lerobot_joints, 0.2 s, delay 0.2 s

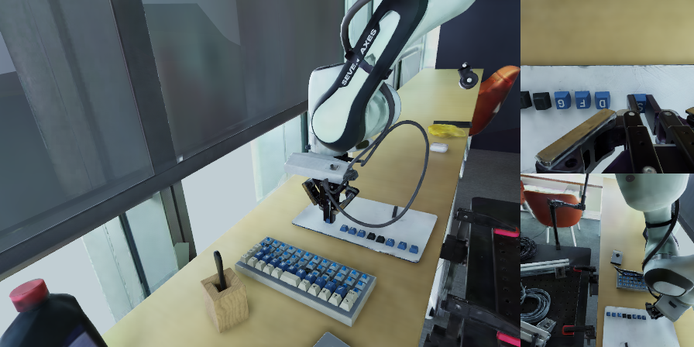R joints 6 45 -9 -107 14 152 78, 619 -47 32, 1 0 -100, 100 -3 1, 14. Camera 352 557 450, 56 -72 -41, -81 -57 -9
{"j1.pos": 5.5, "j2.pos": 45.4, "j3.pos": -9.3, "j4.pos": -107.1, "j5.pos": 14.3, "j6.pos": 151.9, "j7.pos": 77.8, "grip.pos": 16}

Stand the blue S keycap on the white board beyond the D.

{"j1.pos": 5.3, "j2.pos": 46.4, "j3.pos": -9.1, "j4.pos": -107.1, "j5.pos": 14.5, "j6.pos": 152.8, "j7.pos": 77.6, "grip.pos": 0}
